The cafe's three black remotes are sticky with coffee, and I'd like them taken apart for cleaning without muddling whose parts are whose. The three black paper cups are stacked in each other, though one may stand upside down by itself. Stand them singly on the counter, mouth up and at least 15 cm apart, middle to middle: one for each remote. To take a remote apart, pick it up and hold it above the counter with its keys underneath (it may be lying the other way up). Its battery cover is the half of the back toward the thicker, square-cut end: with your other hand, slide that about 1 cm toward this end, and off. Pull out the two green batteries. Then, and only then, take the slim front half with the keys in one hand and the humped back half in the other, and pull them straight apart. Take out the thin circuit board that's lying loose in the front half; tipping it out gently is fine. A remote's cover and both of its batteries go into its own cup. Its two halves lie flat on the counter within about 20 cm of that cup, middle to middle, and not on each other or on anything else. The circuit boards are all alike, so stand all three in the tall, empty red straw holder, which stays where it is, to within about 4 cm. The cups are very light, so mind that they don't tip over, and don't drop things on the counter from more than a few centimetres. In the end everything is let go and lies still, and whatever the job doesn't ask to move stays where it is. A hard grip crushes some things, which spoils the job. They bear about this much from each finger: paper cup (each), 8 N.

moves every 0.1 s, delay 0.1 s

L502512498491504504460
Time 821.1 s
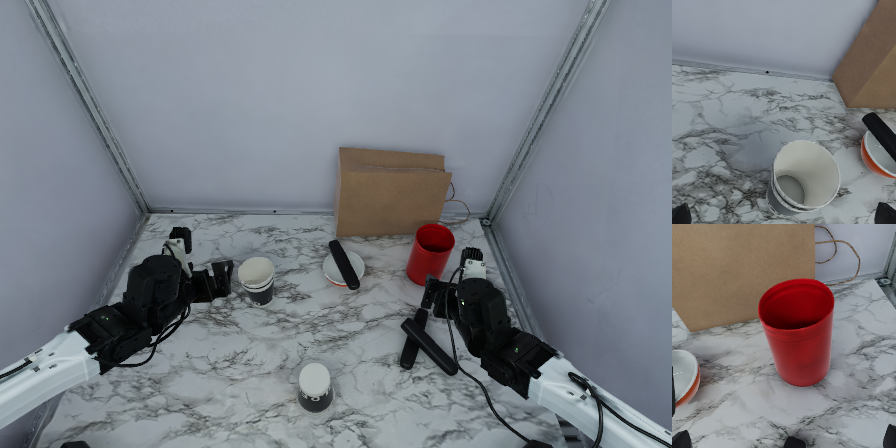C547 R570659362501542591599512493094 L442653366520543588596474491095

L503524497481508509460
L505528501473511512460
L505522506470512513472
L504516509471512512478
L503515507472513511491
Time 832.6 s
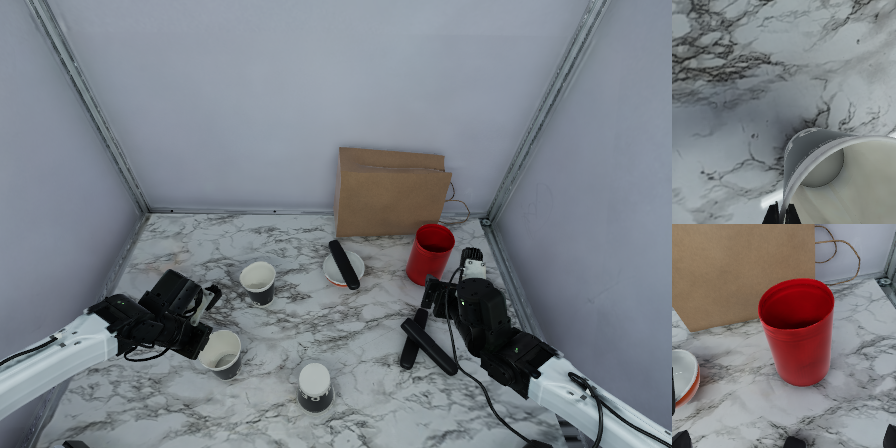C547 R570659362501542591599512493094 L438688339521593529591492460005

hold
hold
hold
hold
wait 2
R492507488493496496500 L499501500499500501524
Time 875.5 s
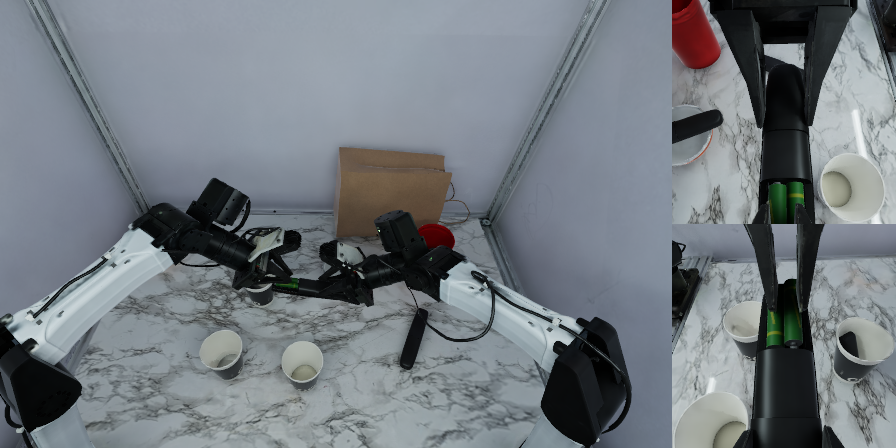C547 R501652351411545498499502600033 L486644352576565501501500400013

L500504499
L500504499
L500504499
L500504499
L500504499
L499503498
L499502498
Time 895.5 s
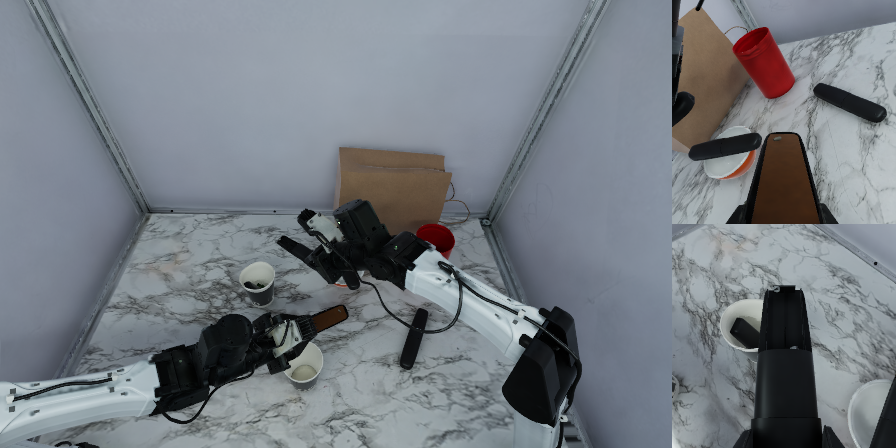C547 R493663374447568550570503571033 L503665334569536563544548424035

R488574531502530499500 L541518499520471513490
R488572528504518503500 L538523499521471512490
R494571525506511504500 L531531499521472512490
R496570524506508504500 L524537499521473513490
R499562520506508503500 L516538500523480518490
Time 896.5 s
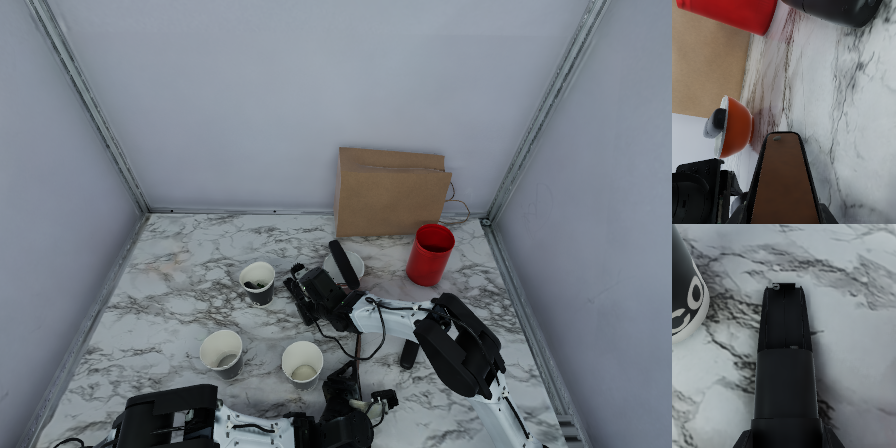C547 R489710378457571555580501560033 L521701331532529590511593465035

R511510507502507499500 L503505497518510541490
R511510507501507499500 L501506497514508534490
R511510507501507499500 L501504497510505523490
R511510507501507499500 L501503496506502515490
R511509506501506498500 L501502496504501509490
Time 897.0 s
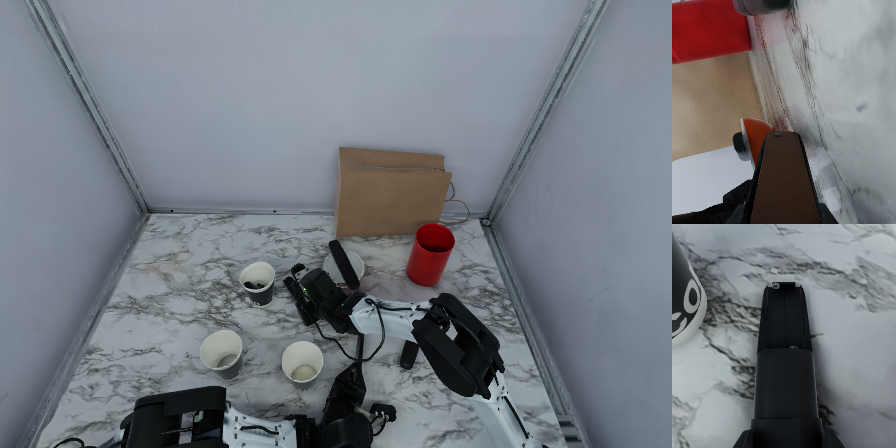C547 R489710379457570557581502559033 L521703331532528590475595479035

R510508504500504498500 L501502496503500506490
R507506502500503498500 L501501496503499505490
R504504500 L501501496502499504490
R502503499 L501501497502499503490
R501501500 L500500497
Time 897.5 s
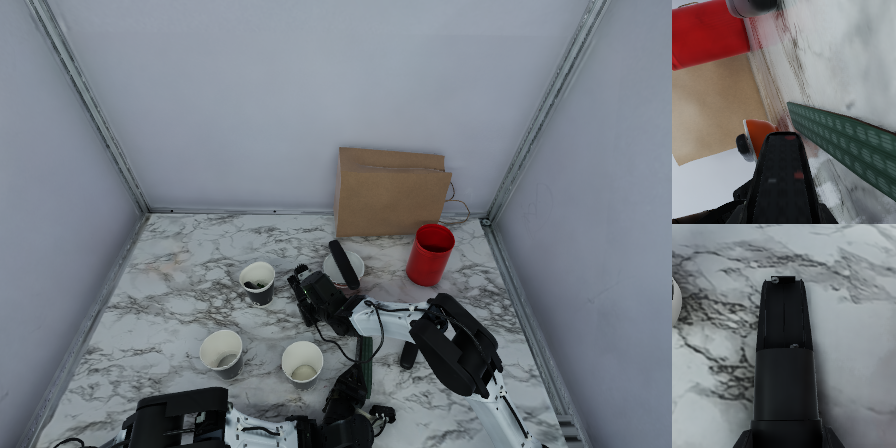C547 R491712380461570559583500555033 L521703331531527591471594482035

R501501499 L500500498
hold
hold
hold
hold
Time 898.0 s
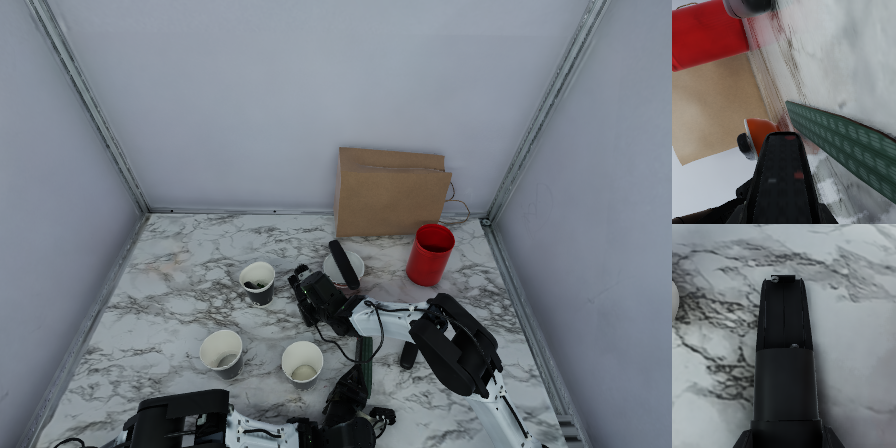C547 R491712380461570559583500555033 L521703331530527591470594482035

R500500499499499500517
R500500499499499500517
R500500499499499500513
R499500498
hold
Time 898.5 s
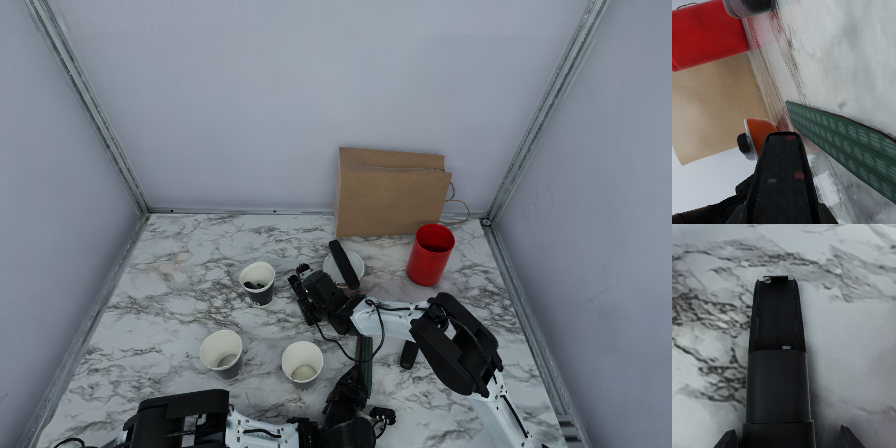C547 R491712380461570559584500555049 L521703331530527591470594482035

hold
R503491494499499498500
R507483490498499497500
R509470486498499497500 L499492499495497491490
R511456483498499497500 L497484498490495484490
R513446492499501499500 L496466497482495478490
R512438503501503501500 L495448496476497476490
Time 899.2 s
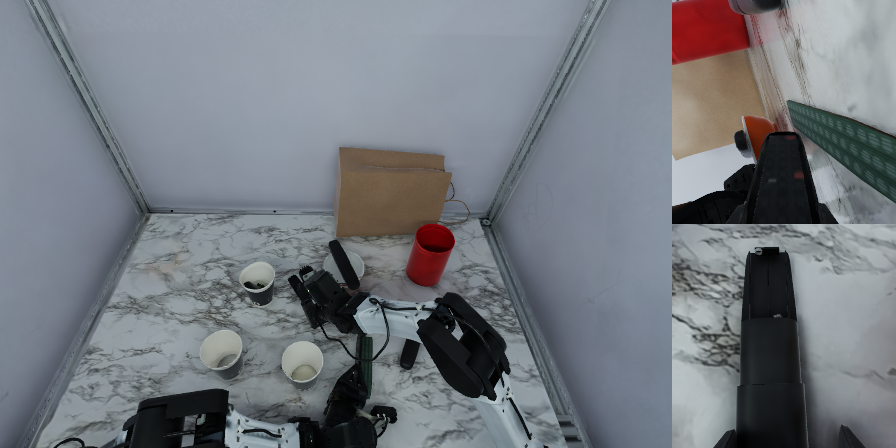C547 R497708376467577554584497555049 L520701330530532590480594474035

R519428515502505502500 L493427501471501474507
R524419524503507503500 L492411507468503471500
R528407532504509504500 L484408521467504470500
R529399533505509505500 L477414530466505470500
R527397531506508505500 L469430535466506472500
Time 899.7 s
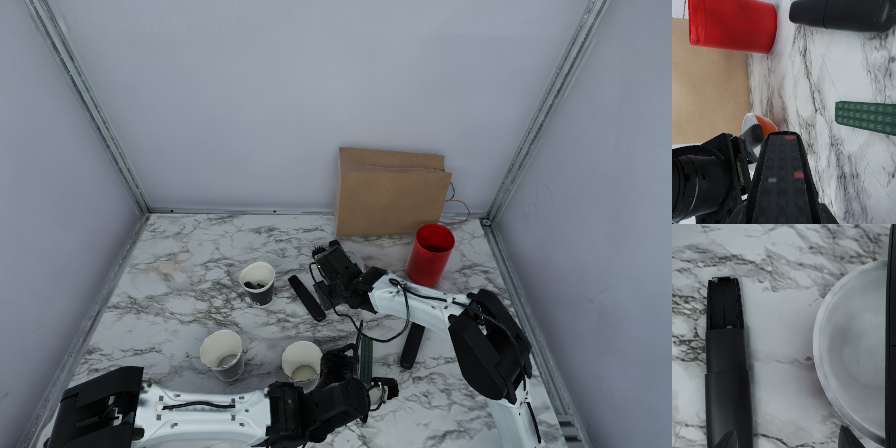C547 R507691384473579555588497547049 L516674335542547578506584446035

R528401528506508505500 L465441535466508473500
R522412522506506504500 L464451535468510474500
R518422519506505504500 L463454534470510473500
R513438514506505504500 L464457534472511472500
R510455510504504504500 L465459533473511472500
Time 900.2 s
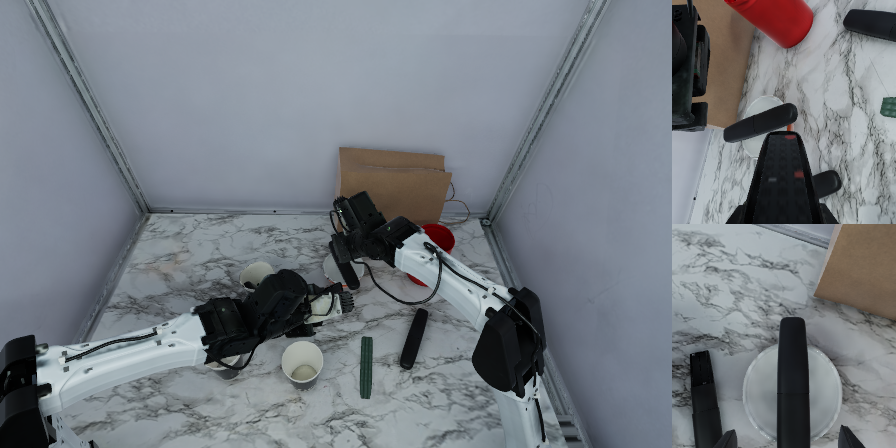C547 R516662395475574562592499538049 L498660356556559559526555421035

R510487492496507502500 L465462533474512471500
R510508477489511501500 L464465533475512471500
R512526457481515500500 L463475535475513471500
R513536441475518499500 L462487539474513471500
R513538430473519498500 L460505543476512475500
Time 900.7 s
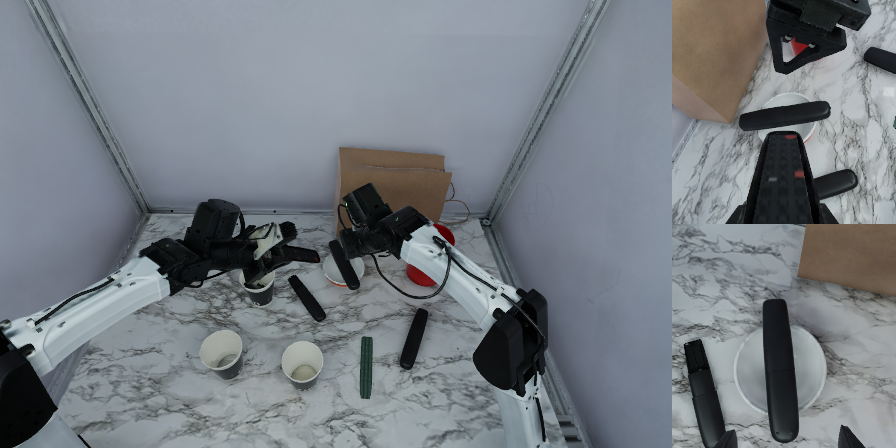C547 R521670386485586549596501527049 L478651378574553542537521409035

R512530428474520500500 L458516545479511478500
R511524429475520501500 L460523543489509484500
R511523432476520502500 L463525542498508489500
R508522437478518502500 L469532536504507492500
R507522442479516502500 L474537535508507493500
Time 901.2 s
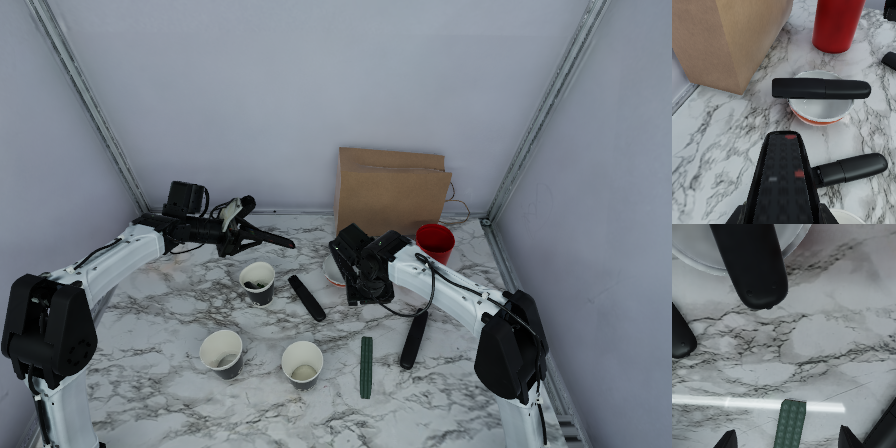C547 R529691358501599513600499503049 L457671400580550532539497408035

R504515455485513502500 L482546527510507494500
R502508465489509502500 L488552522511506494500
R498496480496506502500 L492557510510506494500
R494488489500503503500 L494563499508506494500
R492484495503502504500 L489557493505506495500
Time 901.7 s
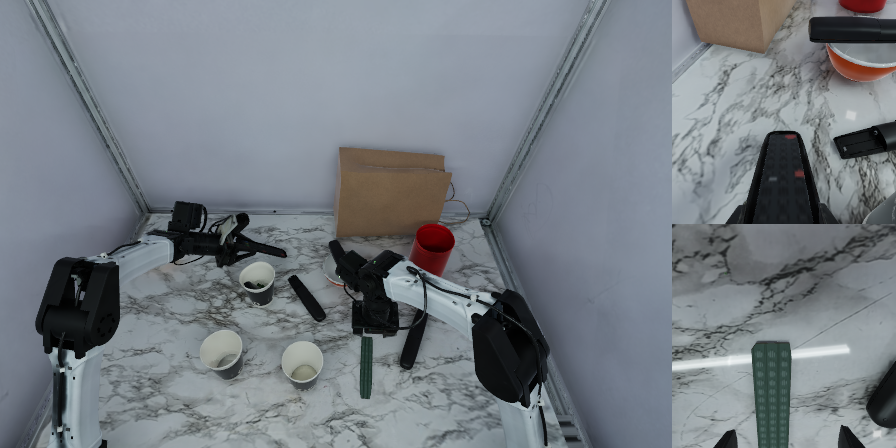C547 R531698348503600498600496494049 L452698406582548532538498407036

R493484497503501504500 L485547491504505495500
R494484498503500503500 L483536490502504496500
R494484498503500503500 L484533488499503497500
R495485498503500503500 L489522489499502497500
R496489499503500502500 L492512491499502497500
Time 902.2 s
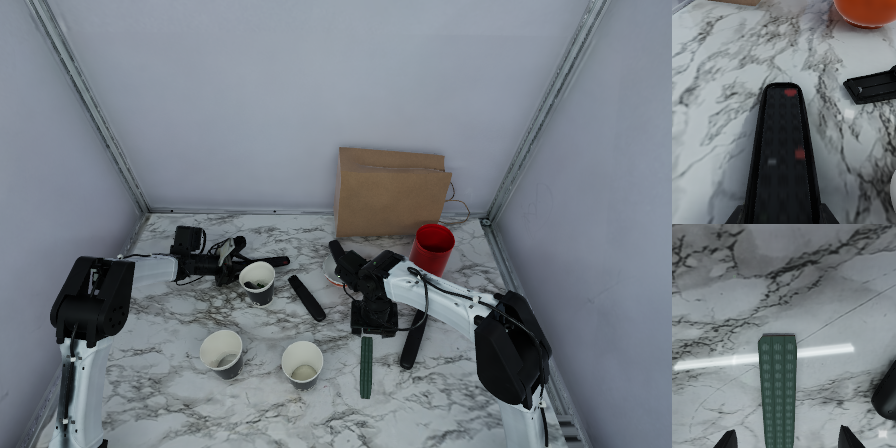C547 R530696348501600500600499493049 L448710404582547532536498407036

R498494500 L495505492500502497500
L496502493500503497500
R501503501 L496502493500503497500
R501503501 L496502493500503497500
R501503501 L497502493500502497500
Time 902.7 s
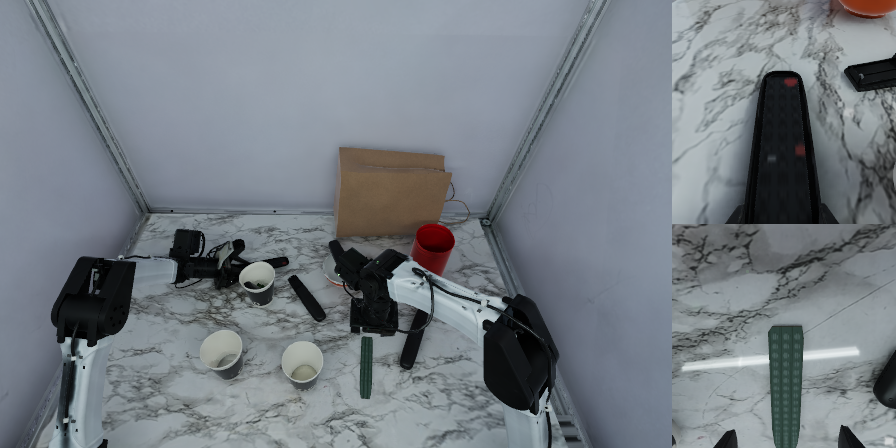C547 R529694347500600501600500493049 L447711404583547531536499407036

R501503501 L499501495500502497500
R501503501 L501500497
R501503501 L502499498
R501503501 L502499499
R501503501
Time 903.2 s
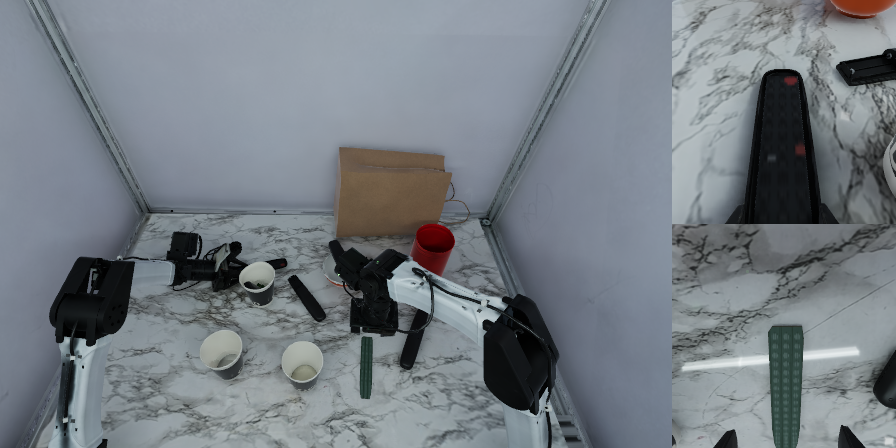C547 R529694347500600501600500493049 L446711402584545530535498406036

R501503501
R501503501
R497517508501500501500 L501500500500500500515
R492532515503500503500 L501499500500500500515
R494546514 L501499500500500500512
R497553512501500501500
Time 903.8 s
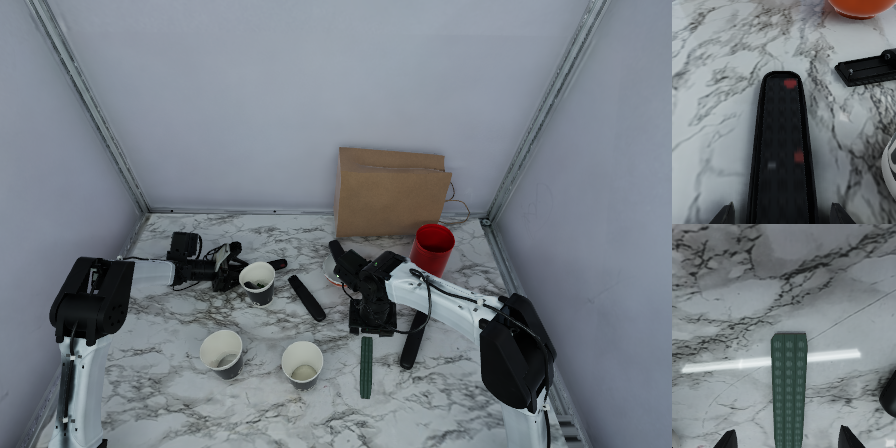C547 R529702348500600501600500493049 L447711402584544530534498406050

R500544508
R500534508501501501500
R501524505501500501500 L497491496498500501500
R502518504500500500500 L494482492496501501500
R503514502 L490466494498500501500
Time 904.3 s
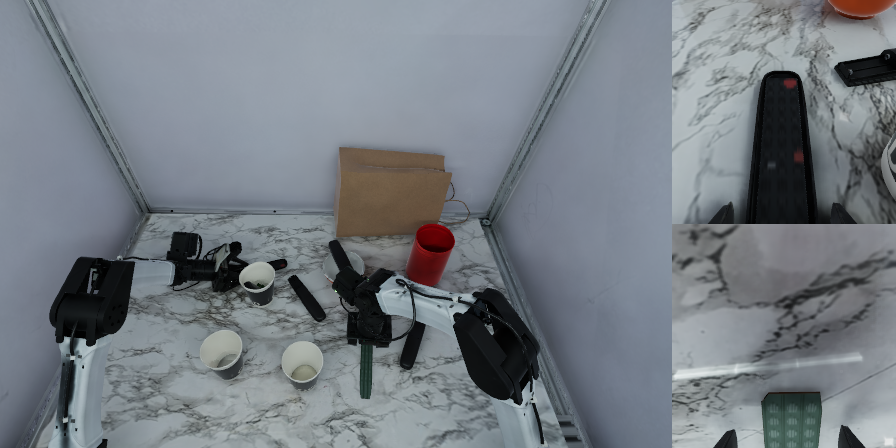C547 R529713349501600501600499492049 L447711401585545528534496406050

R504510502 L487451497500499501500
R503507502 L488452501
R503507502 L491458504505499500500
R503507502 L494469504505500500500
R503507502 L496478503503500500500
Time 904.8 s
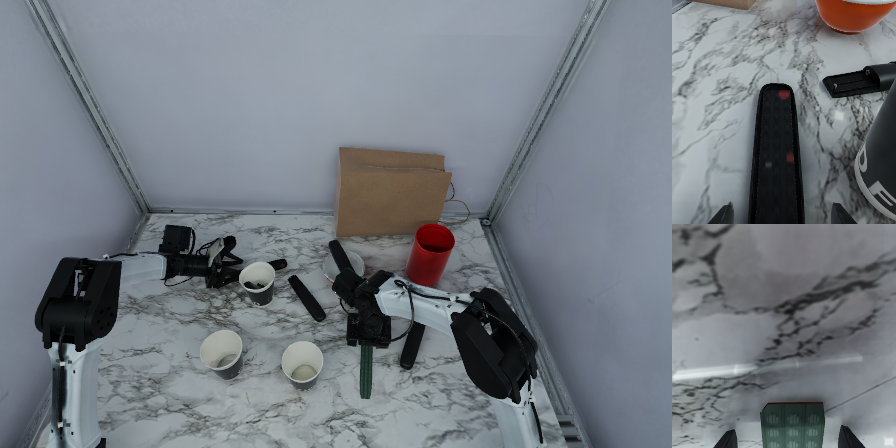C547 R529713349501600500600499492049 L444704400584546528534494406050

R503507502 L497479503503500500500
R503507502 L497479504504500500500
R503507502 L497478505505500500500
R503507502 L498479506505500500500
R503507502 L499484506504500499500
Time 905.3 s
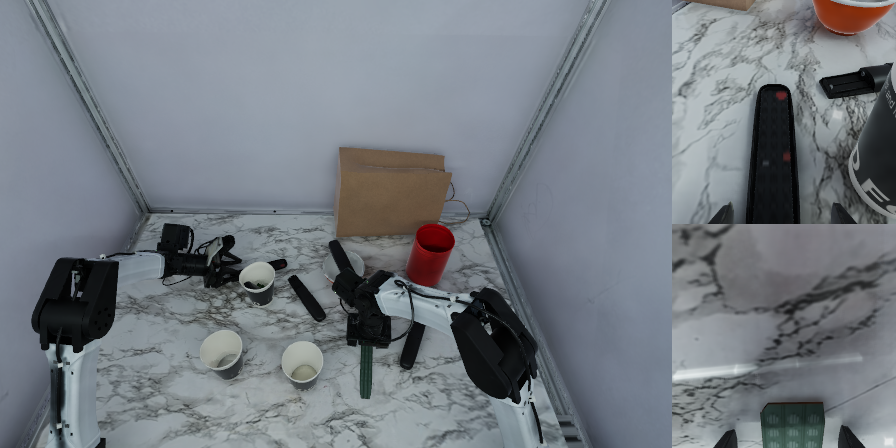C547 R529713349501600500600499492049 L443700401584545529535497406050

R503507502 L500493503
R502507501 L500503500
R502507501 L500506499
R502507501 L500506499
R502507500 L500506499
R502507500 L500506499
R502507500 L500506499
R502507501 L500506499
R502507501 L500506499
R502507501 L500505499
R502507501 L500505499
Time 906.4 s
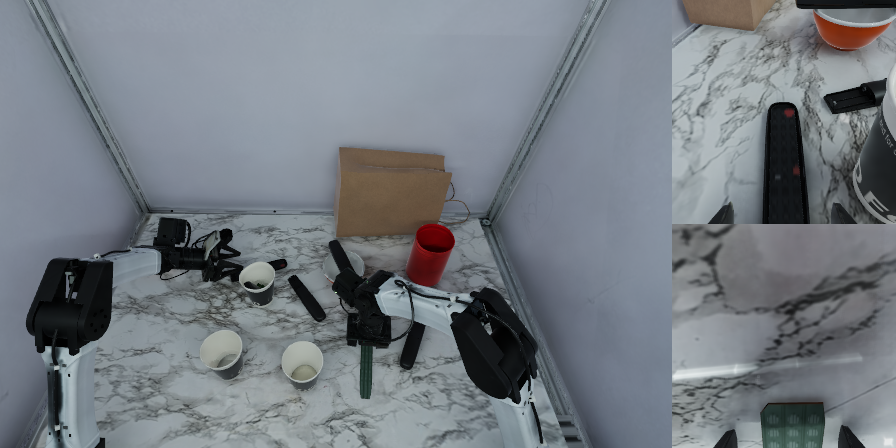C547 R529713349501600500600499493049 L443697401585544530534499406050

R502507500500500500473 L500505499
R502507500500500500473 L500506499
R503507500500500499483 L500506498
R504504499499500499495 L500505498
R504504500499500499495 L500506498
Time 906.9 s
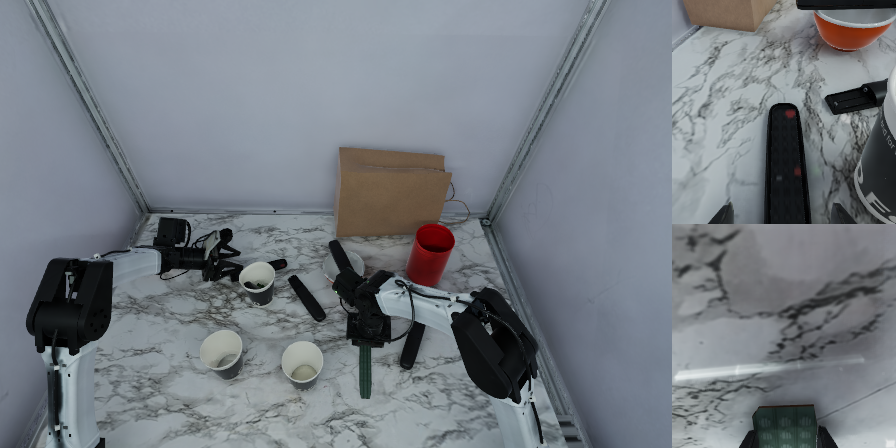C547 R529713349500600501600500493028 L443698401585544530534499406050

R503504499499500499495 L500504499
R507487498500499497505 L500504499
R511470497501498496500
R516445511510496496500
R519420526519494498500
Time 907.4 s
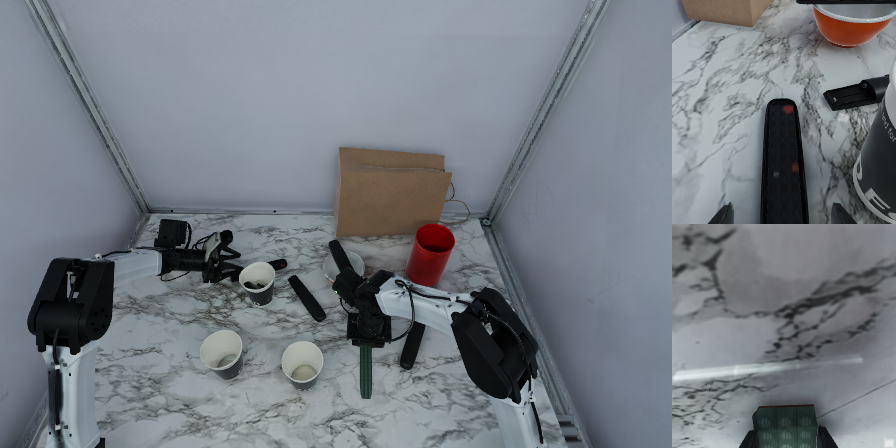C547 R531712348504600500600496493028 L443699401585544530534498406050

R518400543528492502500
R518390553533491505500
R523395556533491505500
R526404555531491503500
R527410557531490502500
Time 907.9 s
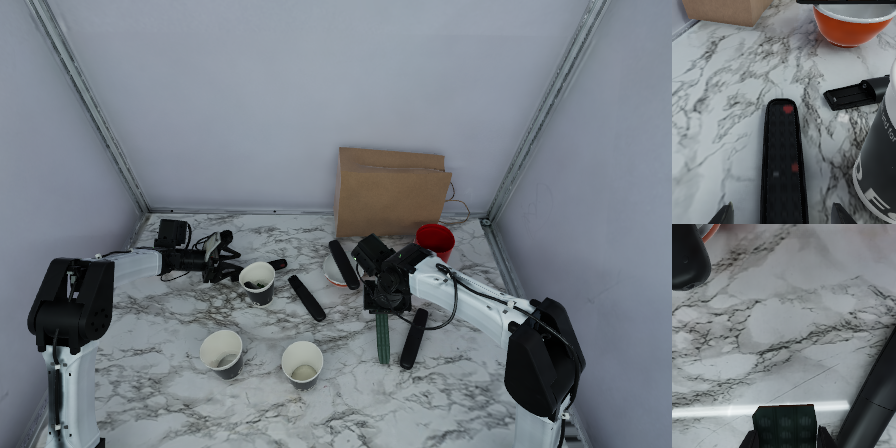C547 R539682365500595531600501500028 L443699401585544530534498406050

R525410561533490503500
R525407564535489504500
R525403566537489505500
R526401567538489505500
R526400568539489505500
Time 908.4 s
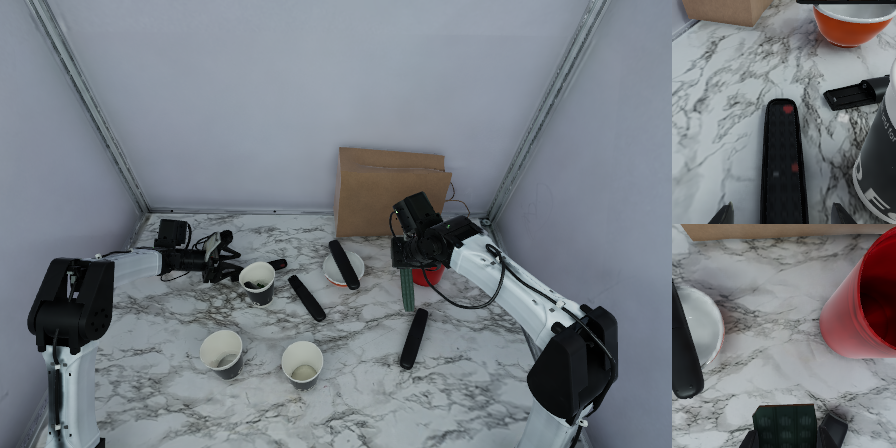C547 R553662388496581558600501506028 L443699401585544530534498406050

R527401570540488506500
R527402572542487506500
R529417572542488505500
R530434572541489504500
R519471551532492502500
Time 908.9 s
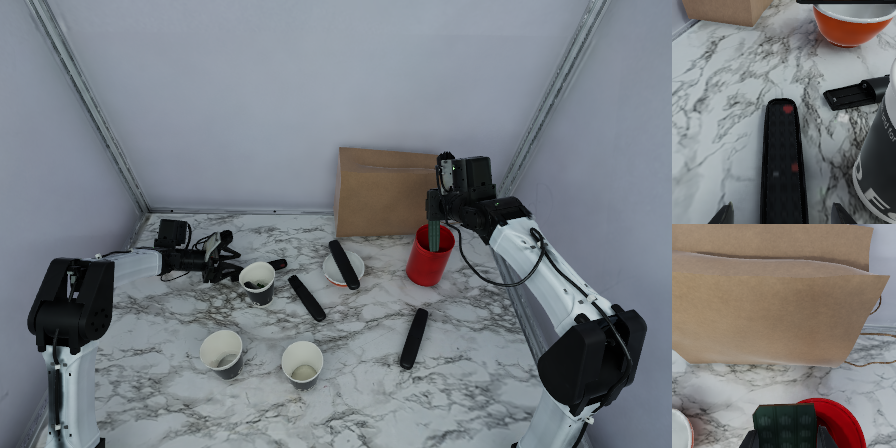C547 R571640414490554584599501511028 L443699401585544530534498406050

R506499530525493502500
R494527507516494501500
R489533498513494502500
R491520496513495502500
R491508497514495502500
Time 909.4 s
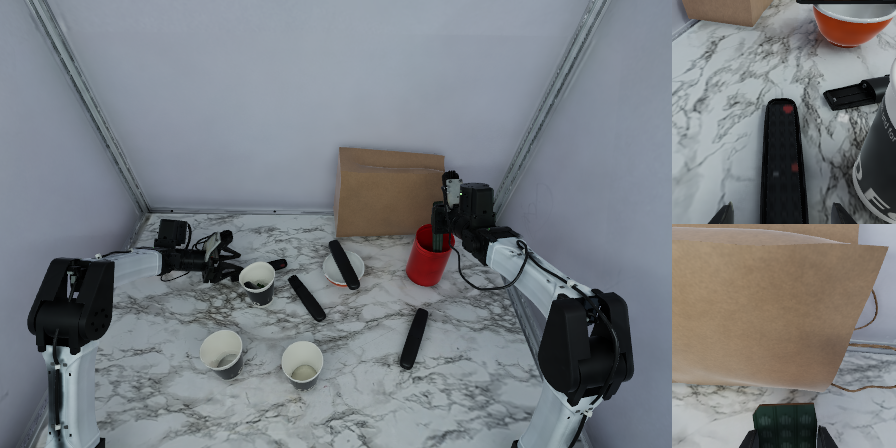C547 R575666417489551585599500513028 L443699401585544530534498406050

R491493501515496502500
R491488502514496502500
R491486503511496502500
R491488503509496502500
R491485503508496502500
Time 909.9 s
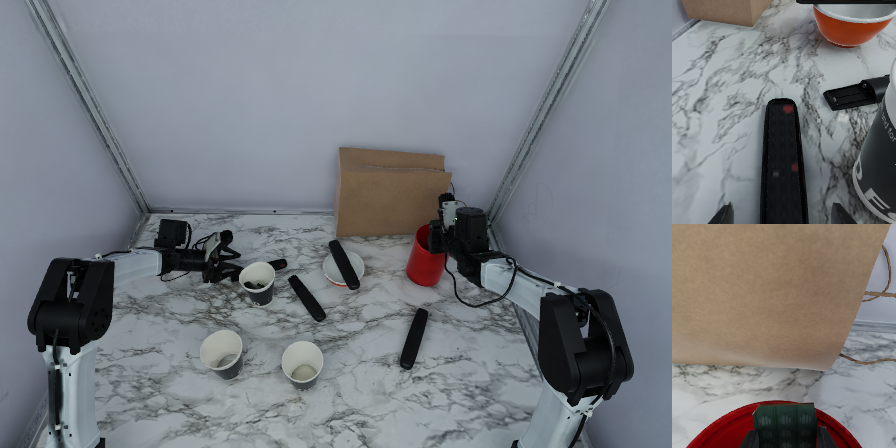C547 R576675414488549587599500514028 L443699401585544530534498406050

R491483504508496502500
R490481505508496501500
R490480505508496501500
R491481505507496501500
R491482504507496501500
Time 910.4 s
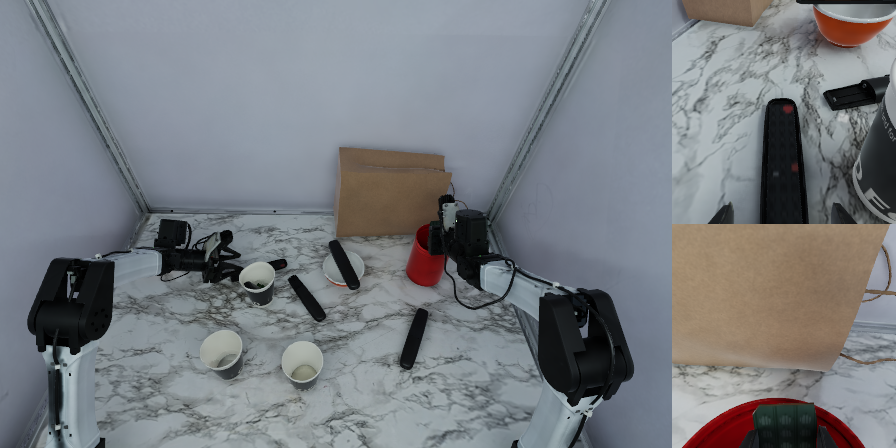C547 R576674415488547587599500514028 L443699401585544530534498406050

R491484503506496501500
R493486502505497501500
R494490501503498501500
R496492500
R498494500
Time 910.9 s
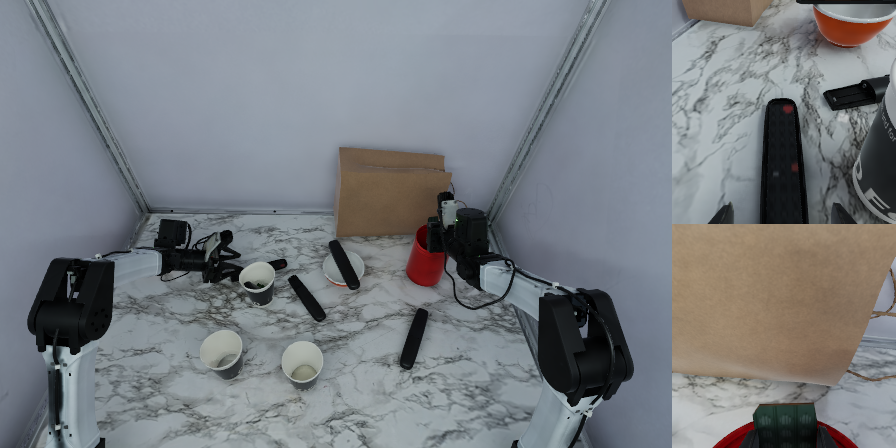C547 R573672416485543589599500517028 L443699401585544530534498406050

R500495500
R501495500
R501495500
R501495500
R501495500
R501495500
R501495500
R501495500
R501496500
R501497500
hold
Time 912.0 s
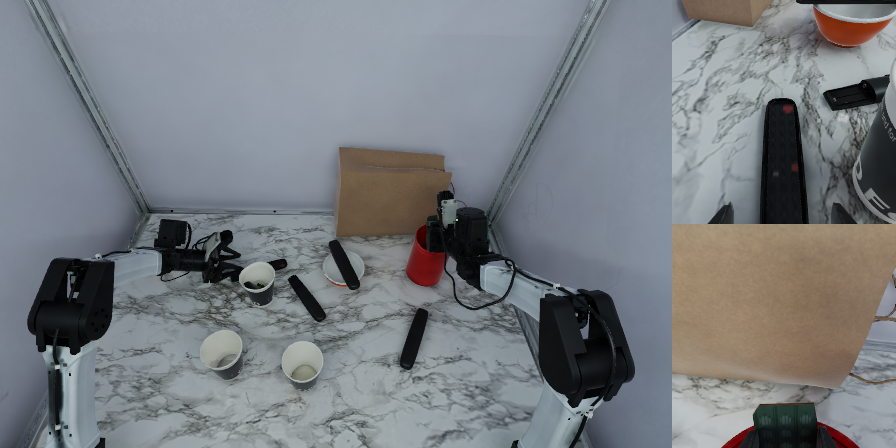C547 R573670415484542589598500517028 L443699401585544530534497406050

hold
hold
hold
hold
hold
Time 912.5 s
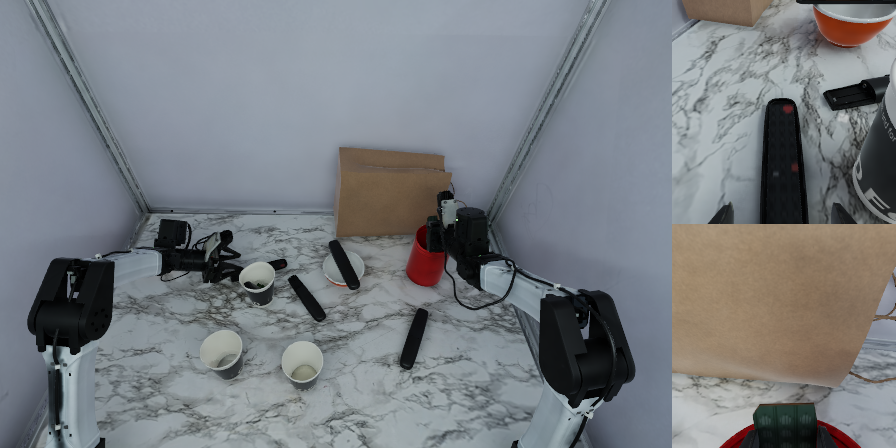C547 R573671415484543589598500517028 L443699401585544530534497406050

hold
R500499501500500500514
R500500501500500500514
R500500500500500500511
hold
hold
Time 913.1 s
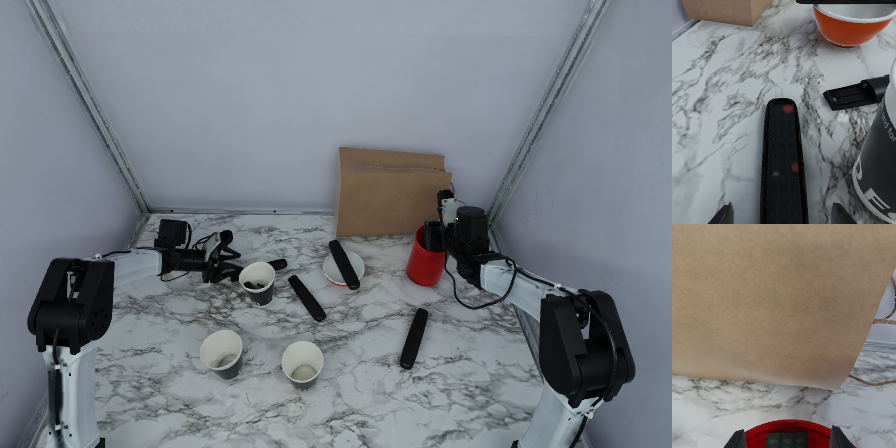C547 R573670416484542589598500517041 L443699401585544530534497406050

R500502500
R504491492498502499500
R508479484495504499500
R506469464497510500500
R504461448500517500500
R494482431500521501515
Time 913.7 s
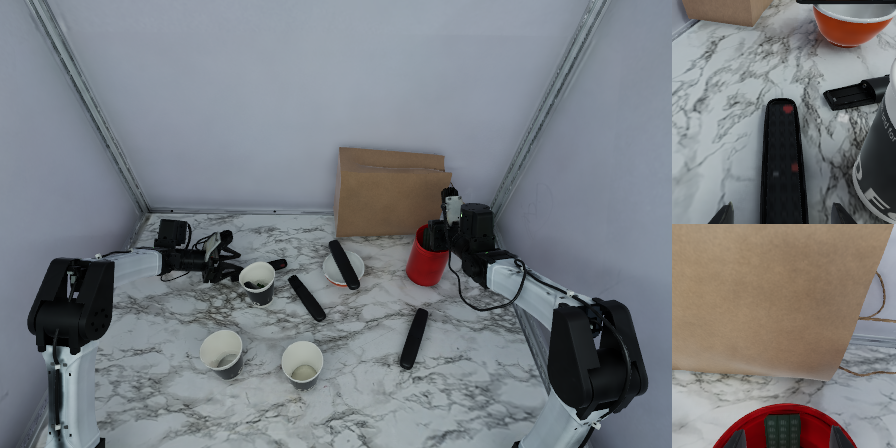C547 R574659409489542590599500512041 L443699401585544530534497406050

R489515421497523502515
R490549420492525501509
R494565422490527500500
R497566422490527499500
R499561421493528499500
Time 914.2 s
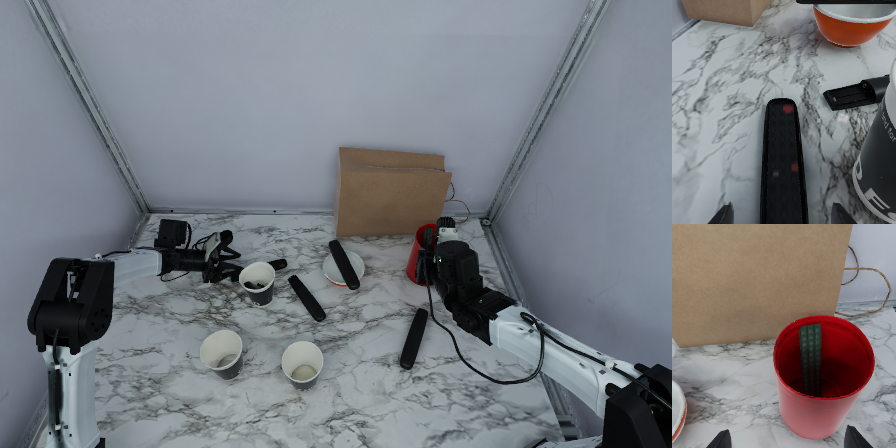C547 R562665378504545589600502495055 L443699401585544530534497406050

R501556423495527499500
R503555425496526498500
R506552432496524496500
R509550437496523495500
R512549444496522493500
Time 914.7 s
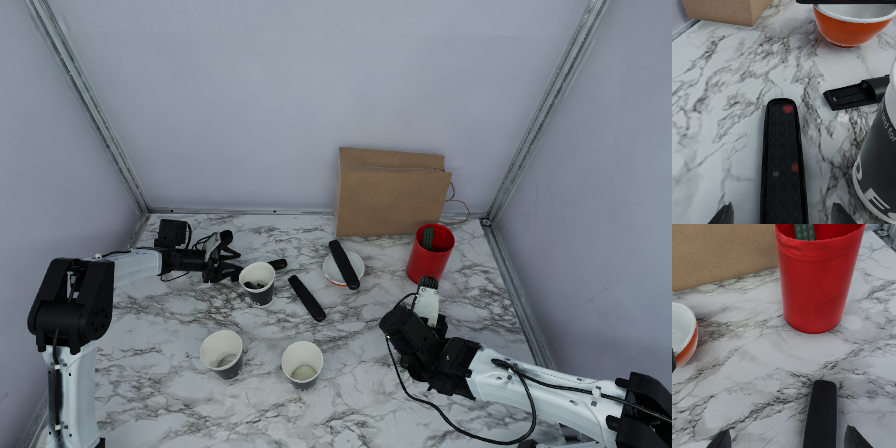C547 R553681350517551584597505477055 L443699401585544530534497406050

R511540450497520493500
R507529458500518494500
R505523463502515494500
R504520471503511493500
R504517478503508493500
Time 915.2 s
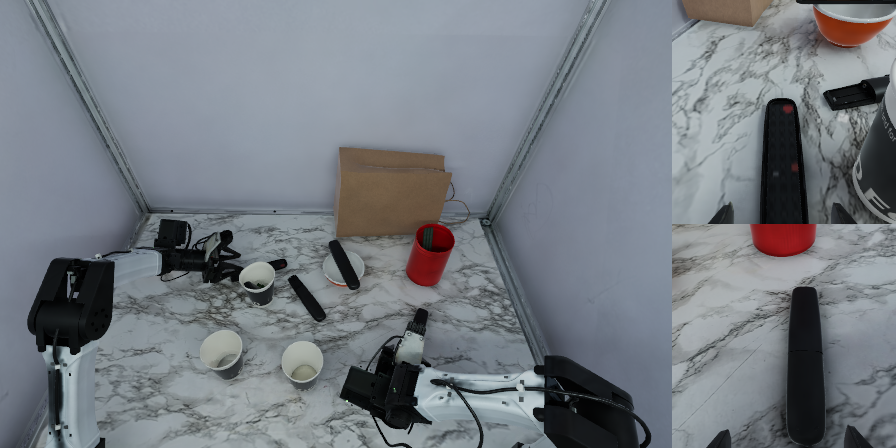C547 R547694334529557577593504463055 L443699401585544530534497406050

R508510488503505492500
R511505494503504492500
R514502497502503491500
R514502498502501490500
R513502498501500490500
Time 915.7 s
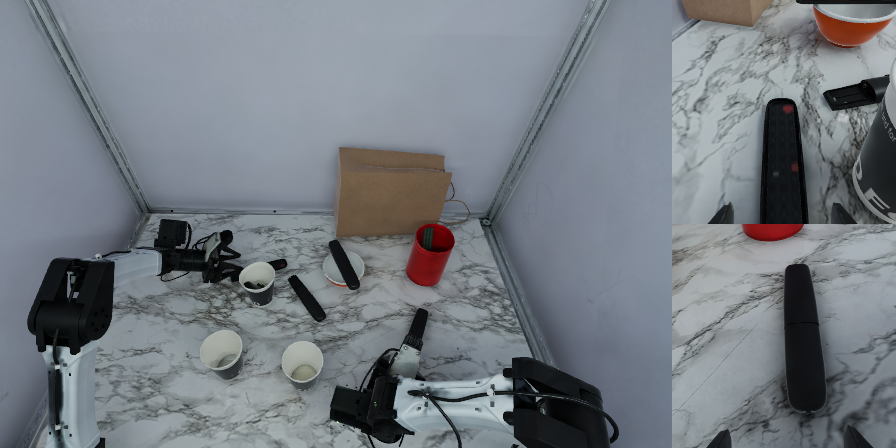C547 R546696331531556577591507458055 L443699401585544530534497406050

R513503499501500489500
R512502499501500490500
R509501499502500492500
R506499500502499495500
R503498500
